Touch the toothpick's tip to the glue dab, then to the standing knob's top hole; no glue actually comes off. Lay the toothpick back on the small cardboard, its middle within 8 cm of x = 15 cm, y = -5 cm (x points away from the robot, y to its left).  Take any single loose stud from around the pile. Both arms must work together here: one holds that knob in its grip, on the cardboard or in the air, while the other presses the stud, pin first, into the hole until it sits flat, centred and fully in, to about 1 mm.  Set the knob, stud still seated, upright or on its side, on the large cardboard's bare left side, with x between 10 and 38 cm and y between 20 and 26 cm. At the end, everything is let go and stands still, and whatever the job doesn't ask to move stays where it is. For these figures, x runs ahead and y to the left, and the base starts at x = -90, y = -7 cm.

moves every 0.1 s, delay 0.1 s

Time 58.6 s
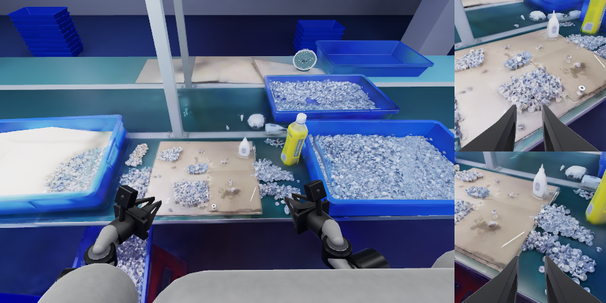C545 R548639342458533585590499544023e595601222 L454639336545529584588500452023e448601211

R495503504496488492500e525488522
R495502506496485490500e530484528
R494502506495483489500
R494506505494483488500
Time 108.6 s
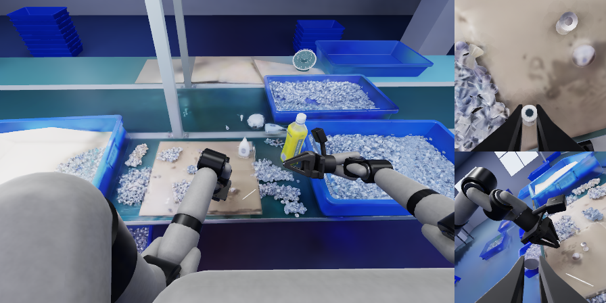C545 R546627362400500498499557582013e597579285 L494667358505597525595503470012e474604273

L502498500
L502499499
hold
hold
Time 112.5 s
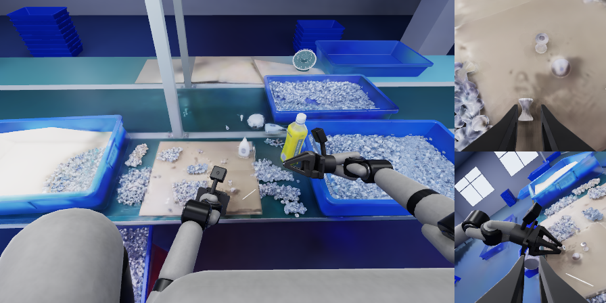C545 R546627362400500498499557582013e597579285 L497668359524569568594500466021e470613246

L497497501504499499500
L497497501
L498497501
L498497501
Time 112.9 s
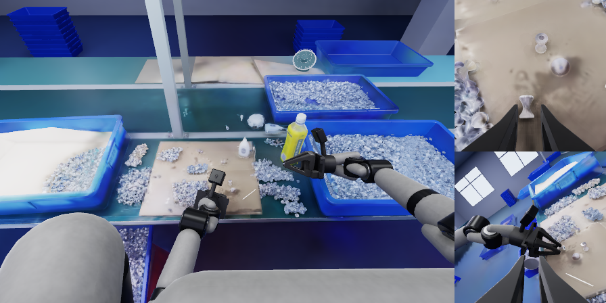C545 R546627362400500498499557582013e597579285 L497668359525567570594500466021e470613244

L498497502
L498497502
L498497501
L499498501
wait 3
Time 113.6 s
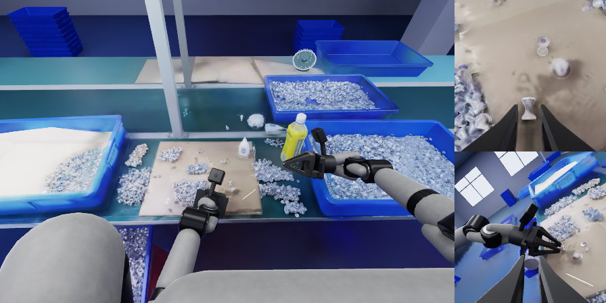C545 R546627362400500498499557582013e597579285 L497667359525566571594501467021e470613244

L499500499
L499500499499499500500
L499502498
L499503499499499500500
L499502499
L500502499
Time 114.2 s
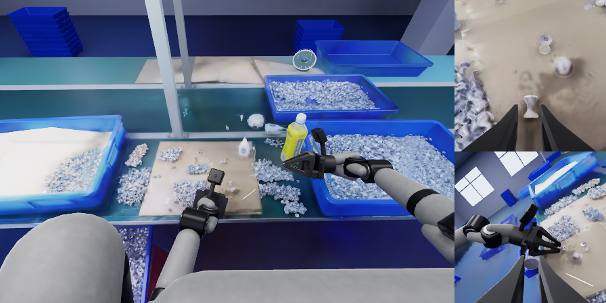C545 R546627362400500498499557582013e597579285 L496668359524567571595501467021e470613244

L501502499500499500479
L501501499500499500479
L501500499499500500489
L501500499499500500489
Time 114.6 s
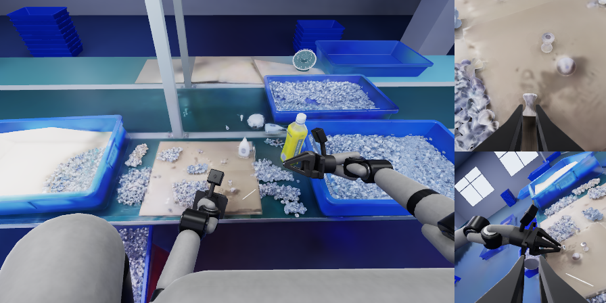C545 R546627362400500498499557582013e597579285 L496668359523567571595501468012e470613243

L501500500500500500489
L501495500
L501491499
L502479499
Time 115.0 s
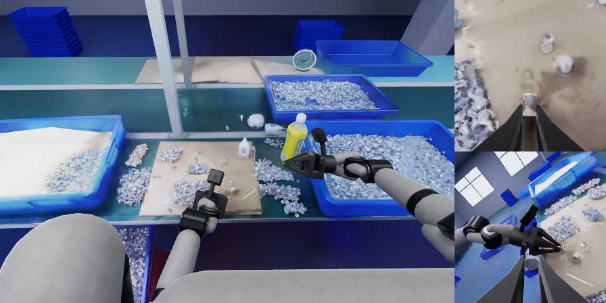C545 R546627362400500498499557582013e597579285 L496667358523567571595501469012e470613243

L503468501
L506468501
L506473500
L503485499
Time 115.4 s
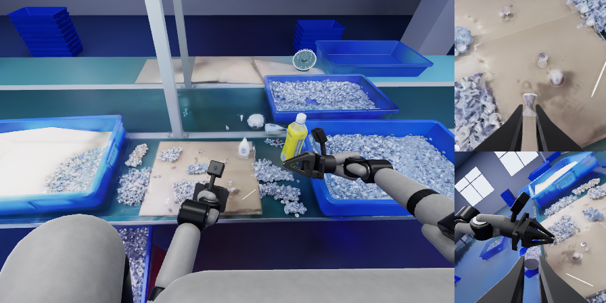C545 R546627362400500498499557582013e597579285 L497657358522567570595501469012e470613243

L502492501
L501498500
L501498500
L501498500
L501498500
L502498500
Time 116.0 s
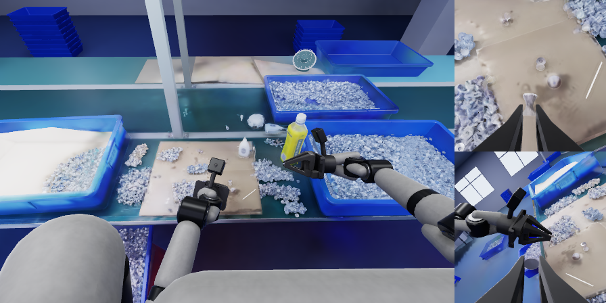C545 R546627362400500498499557582013e597579285 L497655358522567571595501469012e470613243

L501498501
hold
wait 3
R498500500501500499490 L500498500500502499490
R495501499502500498490 L500498500500504499490
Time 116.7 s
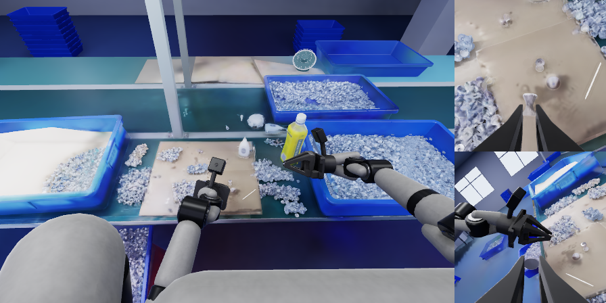C545 R546628362400501498499557582013e597579285 L497655358523567571595501468012e468612243

R489503499505499497490 L500495500501509498490
R482503499508498496490 L500493501501513496490
R477506498509498495490 L496491502502516496490
R473506497510498494490 L497490503502518496490
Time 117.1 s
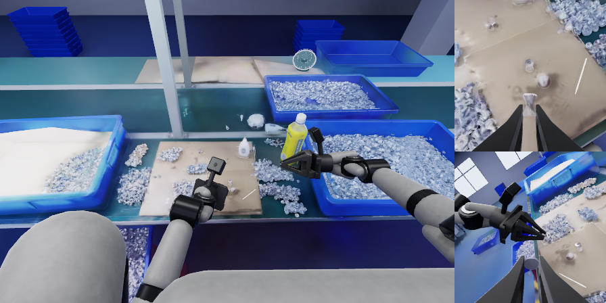C545 R541629362400507498502549587013e597580284 L498653358538565566588497453012e461611244

R473506498511498494490 L498491502502519495490
R473505498511497494490 L497491502502519495490
R474505499511498494490 L496494501501518496490
R472504499511498494490 L497494501502519496490
